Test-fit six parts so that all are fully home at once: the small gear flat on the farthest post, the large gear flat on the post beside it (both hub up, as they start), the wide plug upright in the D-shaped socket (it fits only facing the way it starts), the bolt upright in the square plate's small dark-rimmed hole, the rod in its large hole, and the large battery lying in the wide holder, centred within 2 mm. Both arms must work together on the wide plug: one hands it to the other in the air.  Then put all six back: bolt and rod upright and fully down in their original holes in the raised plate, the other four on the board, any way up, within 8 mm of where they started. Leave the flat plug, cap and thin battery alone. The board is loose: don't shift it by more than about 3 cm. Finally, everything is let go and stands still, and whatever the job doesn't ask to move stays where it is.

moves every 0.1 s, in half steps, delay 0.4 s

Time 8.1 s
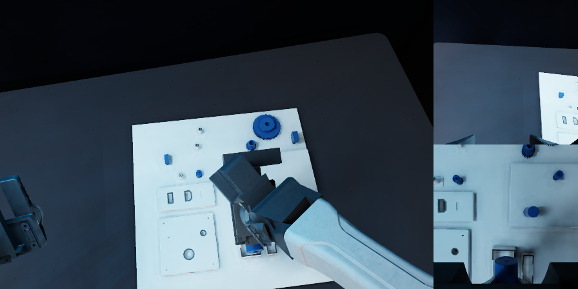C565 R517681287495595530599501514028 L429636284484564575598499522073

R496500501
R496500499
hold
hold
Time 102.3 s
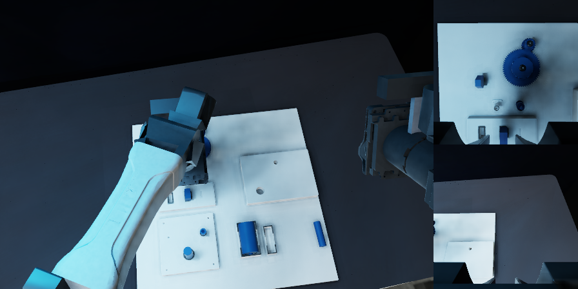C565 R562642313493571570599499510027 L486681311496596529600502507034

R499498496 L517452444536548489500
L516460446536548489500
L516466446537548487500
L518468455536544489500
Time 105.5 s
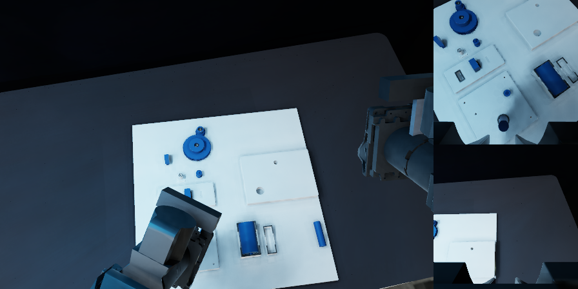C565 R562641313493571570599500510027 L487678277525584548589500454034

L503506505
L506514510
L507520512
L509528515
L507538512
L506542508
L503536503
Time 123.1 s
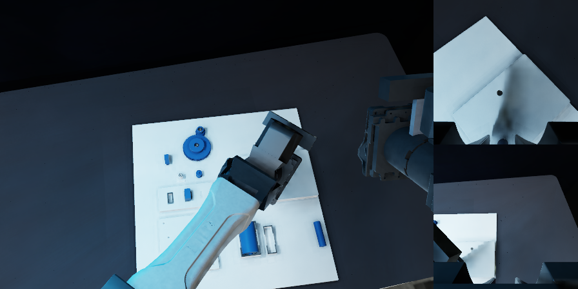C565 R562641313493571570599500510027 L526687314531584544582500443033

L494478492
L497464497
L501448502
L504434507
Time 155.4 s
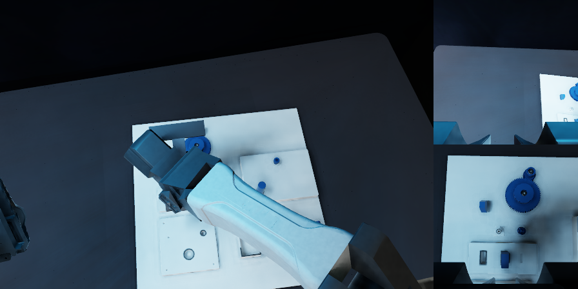C565 R487683304494591540599500514027 L429634285482564575597501523031

R497498510
R497498510
R497498510
R497496510
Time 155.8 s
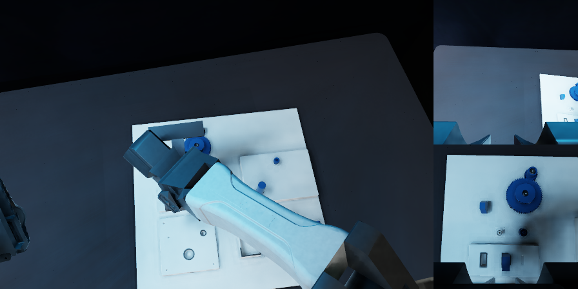C565 R487684305494591541599500514027 L429634285482564575597501523031

R496496507
R497494505
R497496503
hold
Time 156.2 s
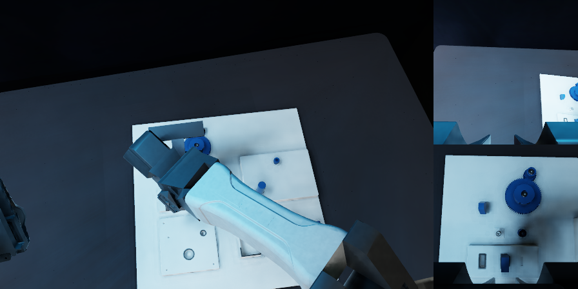C565 R487684305495591541599499514027 L429634285482564575597501523031

hold
hold
hold
hold
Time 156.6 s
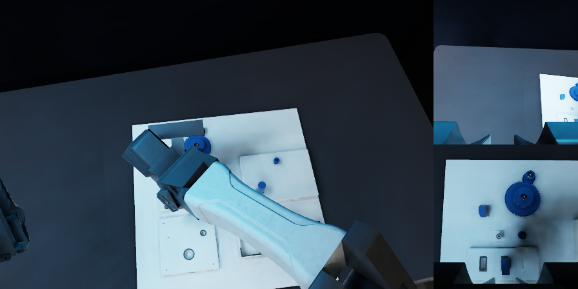C565 R486683306495590542599500512027 L429634285482564575597501523031

R499506504
R499510510
R498516514
R499518518
R500512515
R501512513
R499510510
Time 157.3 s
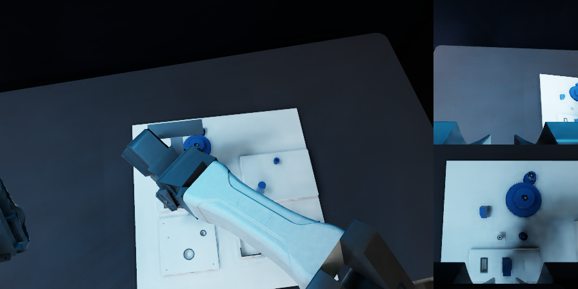C565 R486685307495590542599500512027 L429634285482564575597501523031

R499510510
R502516509
R502520507
R503518505
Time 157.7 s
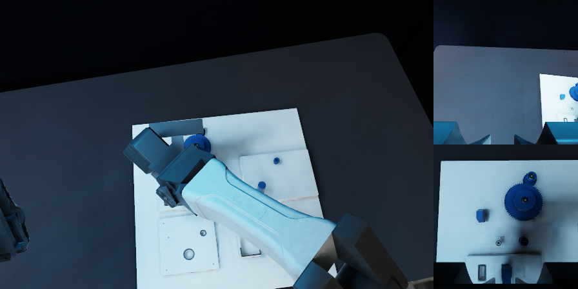C565 R486687309495590543599500511027 L429634285482564575597501523031

R506514502
R506512500
R509510498
R509512496497496497500
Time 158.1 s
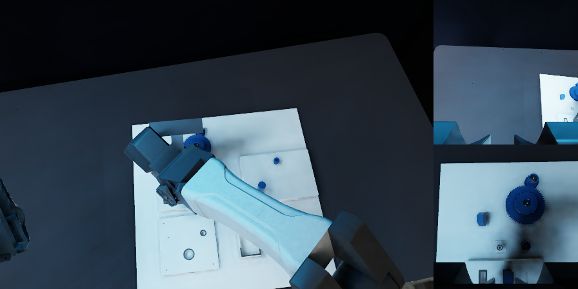C565 R485688310495590543599501511027 L429634285482564575597501523031

R509512496497496497500
R509512496
R508512494
R506510493
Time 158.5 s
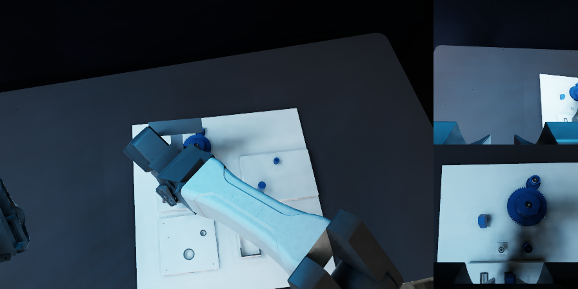C565 R485688310494590544599501511027 L429634285482564575597501523031

R503506495
hold
hold
hold
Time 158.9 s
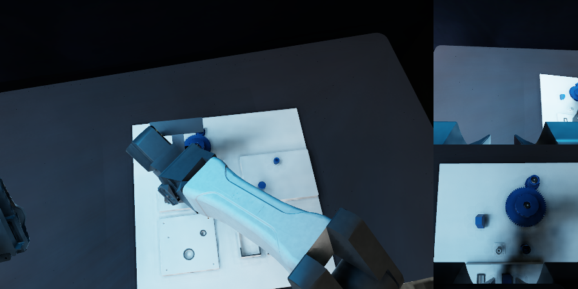C565 R486689310495590543599500512027 L429634285482564575597501523031

hold
R500498500500500500473
R500498500500500500473
R500498500500500500486
R498498499500500500491
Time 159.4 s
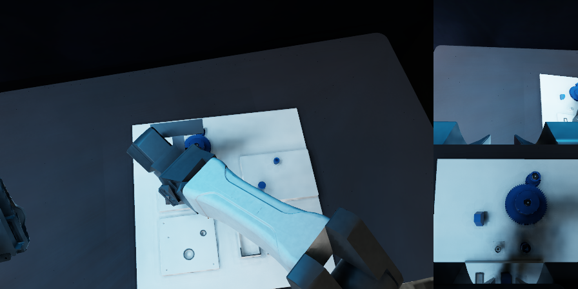C565 R486690310495591542599500512027 L429634285482564575597501523031

R498498499500500500491
R498498499500500500491
R498494499
R500492500
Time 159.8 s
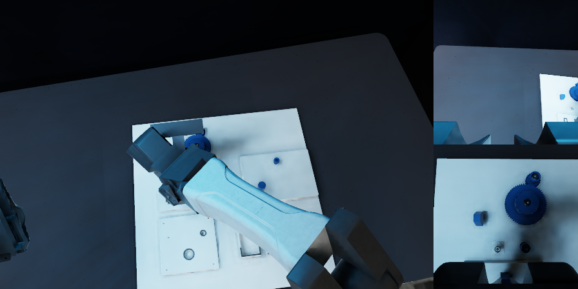C565 R486690310495591542599500513009 L429634285482564575597501523031

R500488500
R500484500
R500480500
R500476500
R500470500
R500466500
R500458500
R498452499
R513430507
R527412515
R553416528
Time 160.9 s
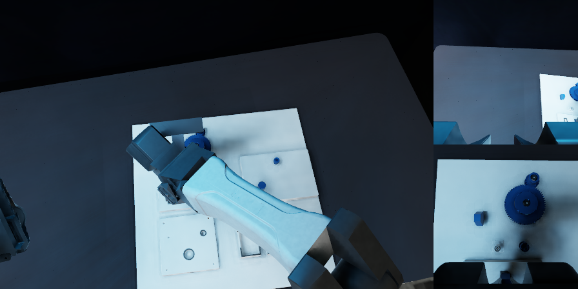C565 R486688310496591542599499513009 L429634285482564575597501523031

R571420537503496503491
R580426542505494503491
R582440540505492503491
R580456533504490501491
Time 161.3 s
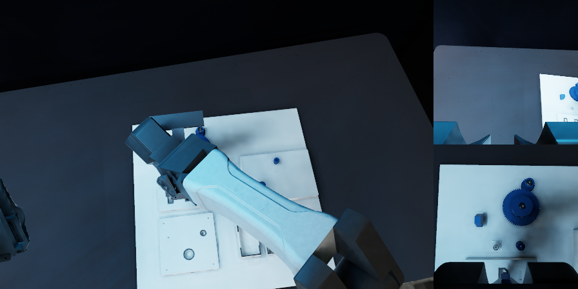C565 R489683312497592540599498512009 L429634285482564575597501523031

R576466532502488501491
R548470523504488501491
R546468529505488503491
R553468533507488504491
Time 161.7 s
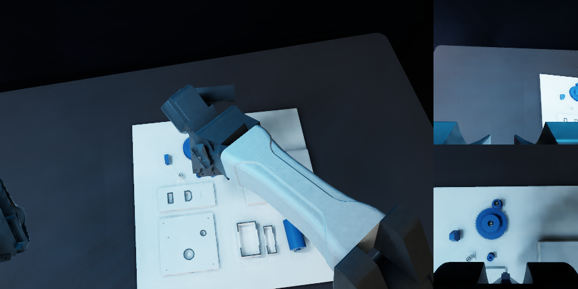C565 R503677320496591541599499511009 L429634285482564575597501523031

R564466540509488504491
R551464534509492504491
R552466537511492505491
R552468538511490505491
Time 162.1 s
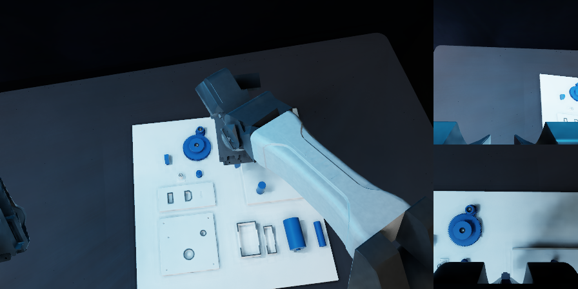C565 R512677324496592538599499514009 L429634285482564575597501523031

R559470542511488505491
R545470533510490503491
R552474537510492503491
R554480539510490503491
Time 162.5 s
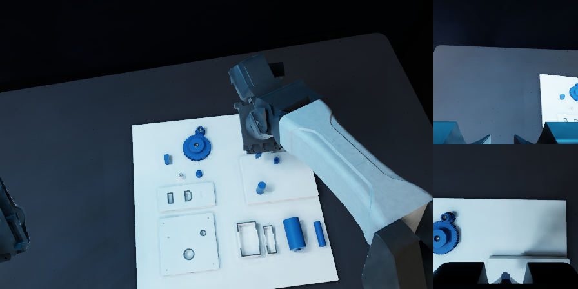C565 R523677330495592538599499515009 L429634285482564575597501523031

R561484545510488503491
R546486539510490503491
R544502538508492500491
R534516538506492500491
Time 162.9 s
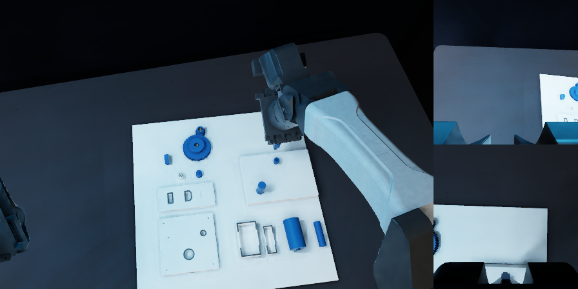C565 R532677334494592538599500517009 L429634285482564575597501523031

R530526537506490500491
R518520527504492501491
R511522520504494501491
R501522513504496501491
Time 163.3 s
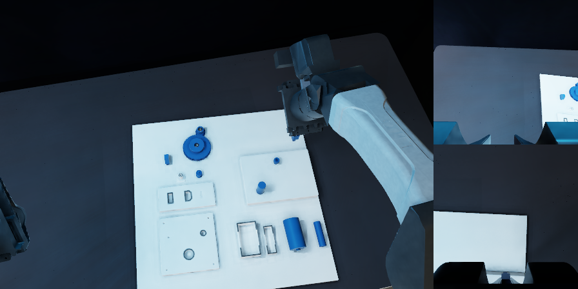C565 R542677339493591540598500518009 L429634285482564575597501523031

R496528509504496501491
R497534505
R497530503
R497524505
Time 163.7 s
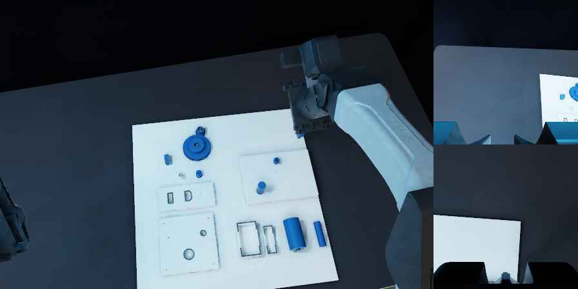C565 R545681342492591541598500520009 L429634285482564575597501523031

R496520507
R496520507
R496520507
R497518503
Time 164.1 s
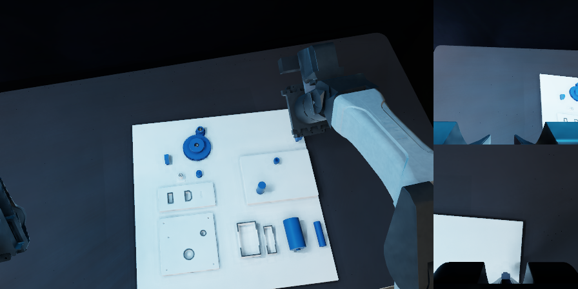C565 R545686342491591540598500520009 L429634285482564575597501523031

R497510503
R497506503
R497504503
R497504503
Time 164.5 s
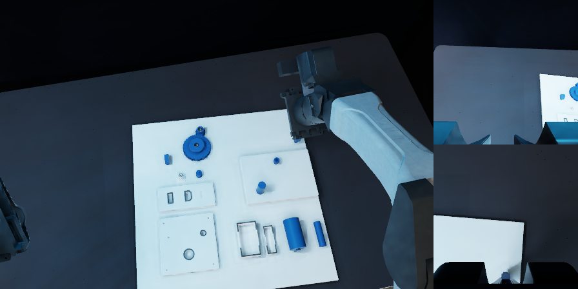C565 R544688342491591541598500520009 L429634285482564575597501523031

R498504501
R498504501
R498504499
hold
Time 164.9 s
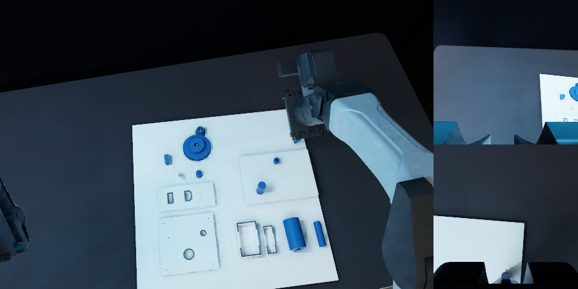C565 R544688343491591541598500520009 L429634285482564575597501523031

hold
hold
hold
hold
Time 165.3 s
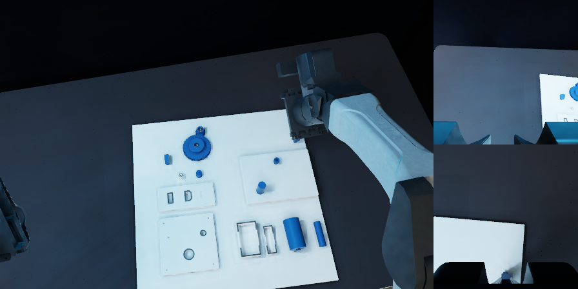C565 R544689343491591541598500521009 L429634285482564575597501523031

R502502501
R502504501
R502504501500500500525
R500502500500500500525
R500500500500500500523
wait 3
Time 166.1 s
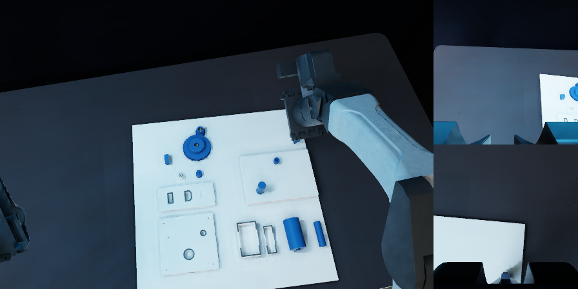C565 R544690343491591541598500521033 L429634285482564575597501523031

hold
R500488500
R500476500
R500458500
R500440500
R499422502
R499412502
R472422497504492501500
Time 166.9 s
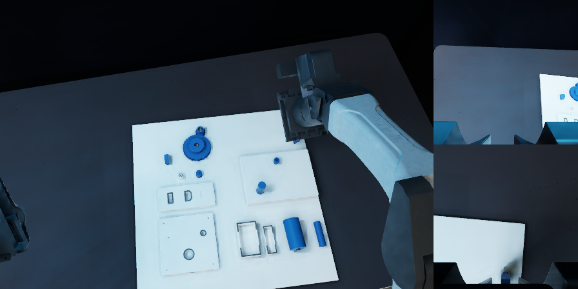C565 R544689342491591540598500521035 L429634285482564575597501523031

R442434493506486502500
R437446490506484502500
R418454491508480502500
R414456496509480504500
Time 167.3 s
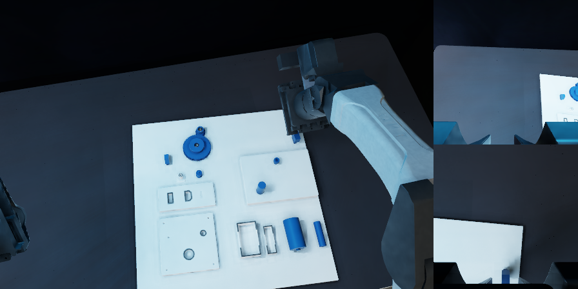C565 R544682344491591541598500521035 L429634285482564575597501523031

R413460502509480504500
R439466505507486504500
R437478504506486502500
R434490501504484501500
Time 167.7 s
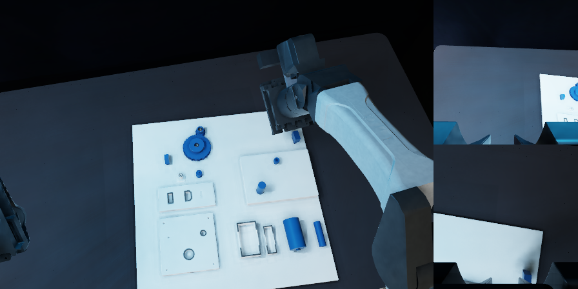C565 R532679343486590541595500531035 L429634285482564575597501523031

R419496501504482501500
R438494500504484501500
R432492501506484502500
R428490506508484502500
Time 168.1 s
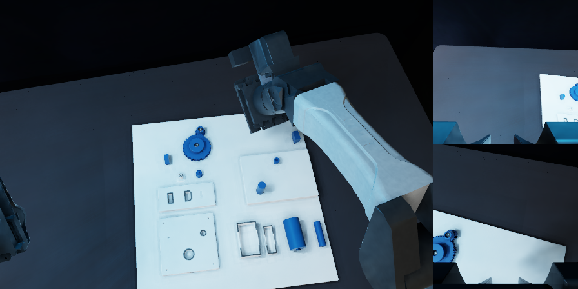C565 R521676343481588544592501539035 L429634285482564575597501523031

R420490512510482503500
R413500514508484502500
R414504511505488503500
R433504509505494503500
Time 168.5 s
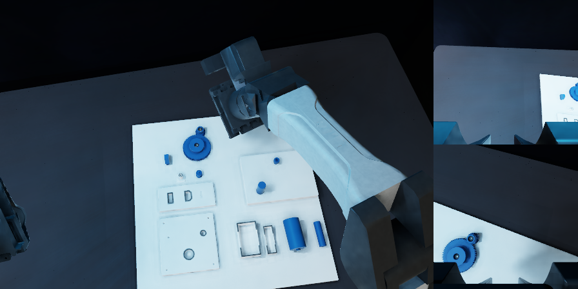C565 R511678342477588542588501547035 L429634285482564575597501523031

R458512510
R476516514
R480512520503506503500
R484508521503506503500
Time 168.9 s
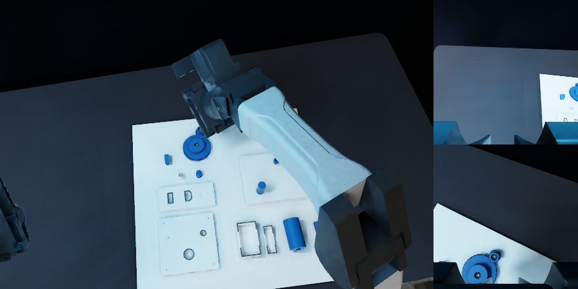C565 R496681344472586542583500556035 L429634285482564575597501523031

R486504521505506503500
R489494520507506504500
R491494520507506504500
R491498518505506503500
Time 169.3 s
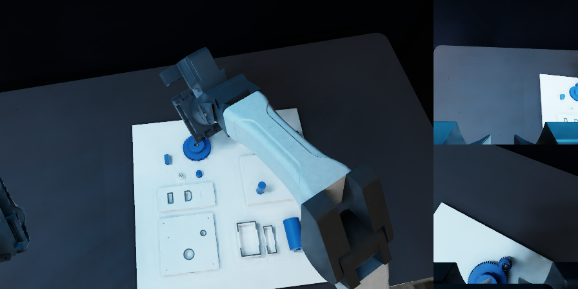C565 R494686344472587540582500557035 L429634285482564575597501523031

R492502516503506503500
R492506514503506503500
R492506514503506503500
R495500513503506503500
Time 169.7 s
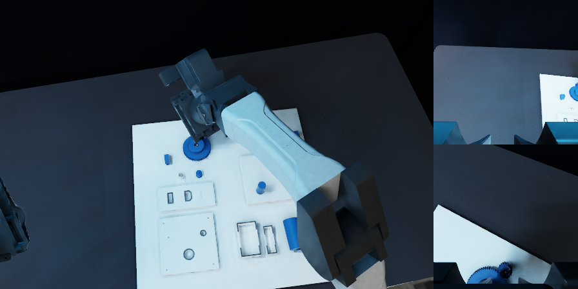C565 R493687345471586541582500557035 L429634285482564575597501523031

R495498511504506501500
R496494509502506501500
R497494510502506501500
R498492508502506501500
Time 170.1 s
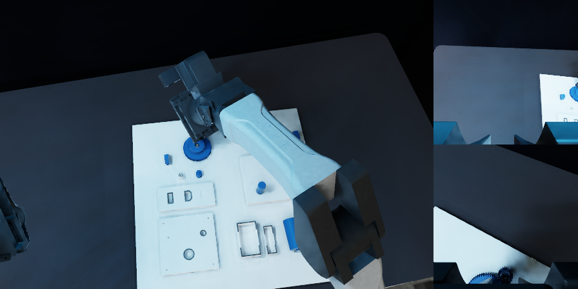C565 R492690346471586542582500557035 L429634285482564575597501523031

R498494506
R498494506
R499494504
R498494499
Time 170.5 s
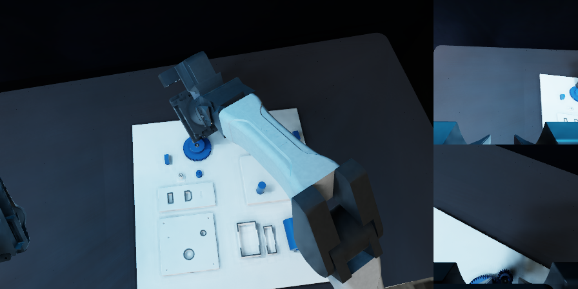C565 R492690346471586542583500556035 L429634285482564575597501523031

R501498496
R499498496
R499498496
R499498496
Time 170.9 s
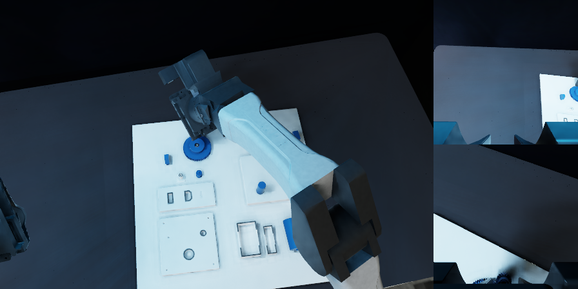C565 R492690348472585544584500554035 L429634285482564575597501523031

hold
hold
hold
hold
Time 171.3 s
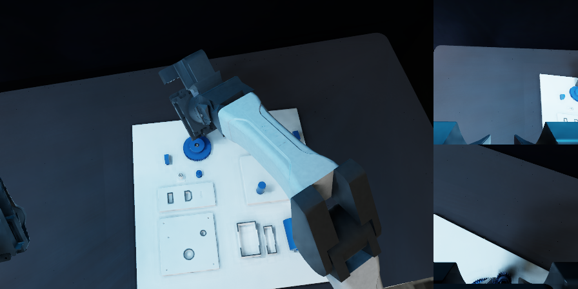C565 R492689347472586543584500554035 L429634285482564575597501523031

R500498500501498502472
R500498500501498502472
R500498500501498502486
R502498501502500501495
R502498501502500501495
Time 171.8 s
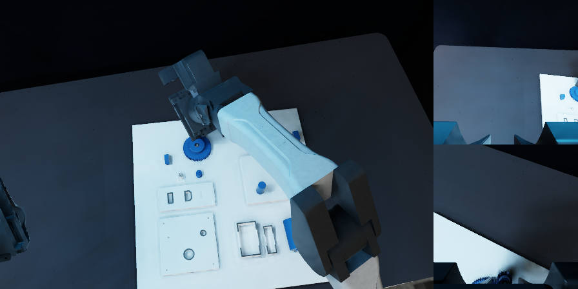C565 R492690347472586543584500554021 L429634285482564575597501523031

R502498501502500501495
R502496501
R501492502500500500490
R502488501
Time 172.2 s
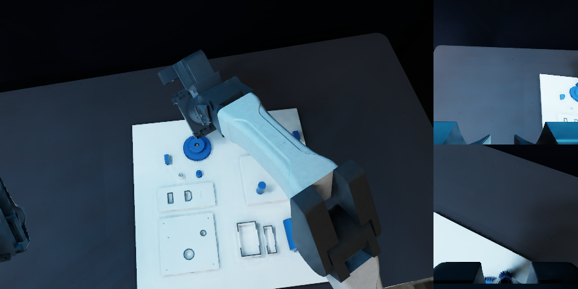C565 R492690347472586543584500554013 L429634285482564575597501523031

R502484501
R502480501
R502476501
R502470501
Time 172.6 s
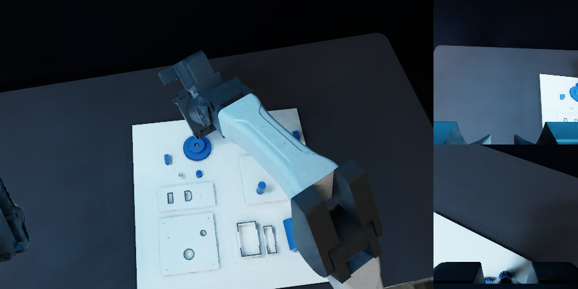C565 R492690347472586543584500554013 L429634285482564575597501523031

R502464501
R502460501
R502460501
R502454501
R502448501
R502442501
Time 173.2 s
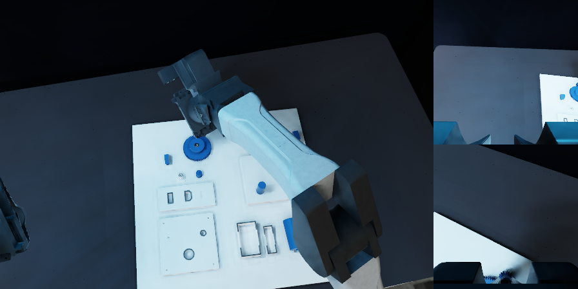C565 R492688347472586543584500554013 L429634285482564575597501523031

R502442501
R527446491501504498490
R552452483499506498490
R578464471497510497490
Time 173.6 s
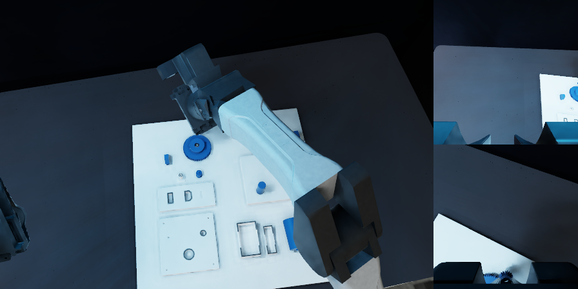C565 R491684347472586543584500554013 L429634285482564575597501523031

R593464477500512500490
R583464491505512503490
R575470499509512504490
R568480501511510505490
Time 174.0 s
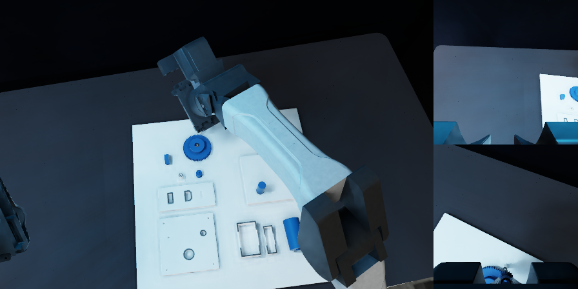C565 R496680343474587541585500553013 L429634285482564575597501523031

R558486499509508504490
R549498503509508504490
R537504510511506505490
R526508511511506505490
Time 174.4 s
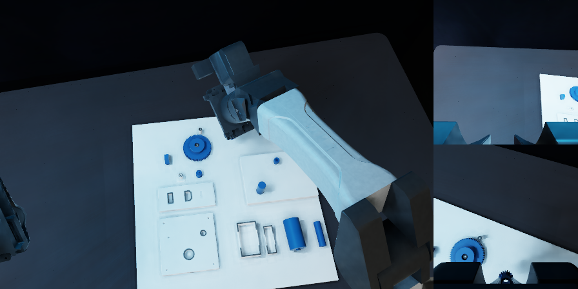C565 R510679340478588542588500547013 L429634285482564575597501523031

R513508514511504505490
R503502519511502505490
R496496522513502505490
R496494524511502505490
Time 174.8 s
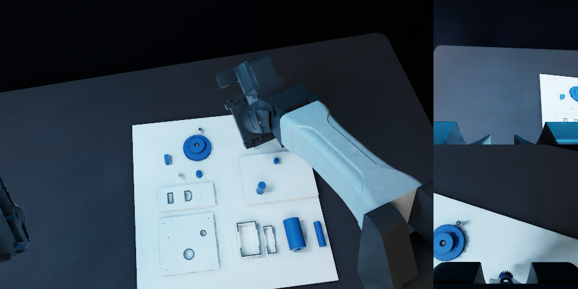C565 R519684336481589542591500542013 L429634285482564575597501523031

R497494520509502504490
R497496518507500504490
R500502515506500502490
R501508511
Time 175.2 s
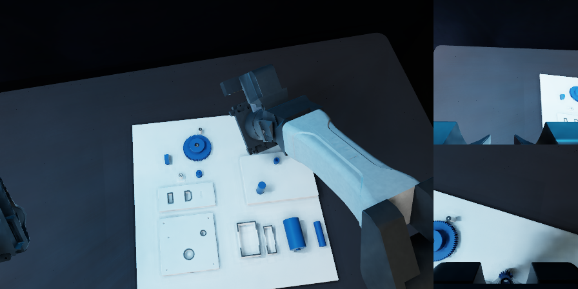C565 R520688336480588544591500541013 L429634285482564575597501523031

R501508511
R502506509
R501502511
R502502509
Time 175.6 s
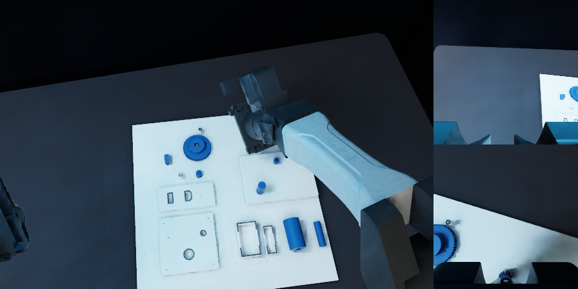C565 R520688337479587546591500541013 L429634285482564575597501523031

R502502509
R502502509
R502502507
R502502507
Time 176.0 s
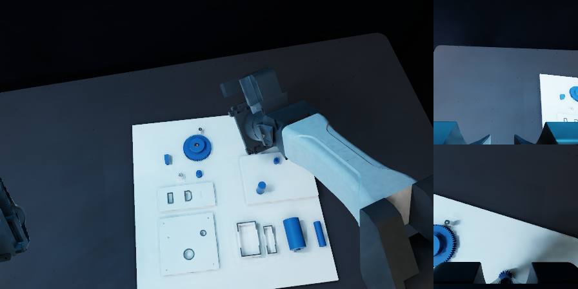C565 R519689338479586546591500541013 L429634285482564575597501523031

R503502505
R501502504
R499502504
R497502503
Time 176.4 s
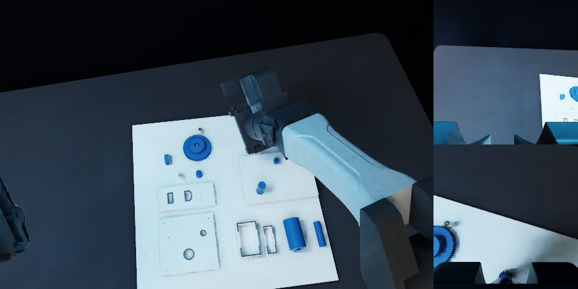C565 R520689338479586546591500541013 L429634285482564575597501523031

R497500503
R497496503
R497496503
R498496501
